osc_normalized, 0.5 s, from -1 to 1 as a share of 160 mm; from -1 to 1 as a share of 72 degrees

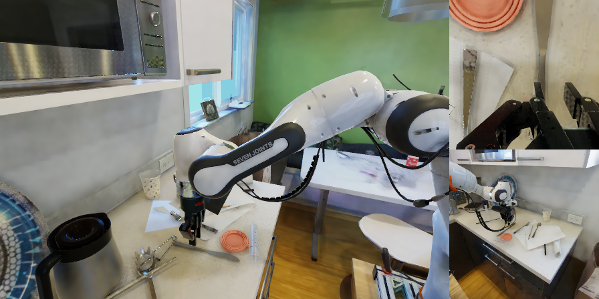R 644 98 54, -2 1 -100, -14 99 2, 30. Camera 335 548 554, 40 -85 -36, -90 -43 1

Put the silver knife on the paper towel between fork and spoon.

[0.000, -0.002, 0.002, 0.002, -0.003, 0.004, 0.32]
